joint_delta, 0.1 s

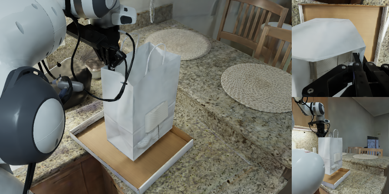R joints 12 -12 24 -108 5 99 29, 402 323 386, 2 1 -100, -11 99 1, 4. Camera -9 -300 867, 52 58 -62, 74 -67 0

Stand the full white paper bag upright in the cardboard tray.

R504536514551490469524496
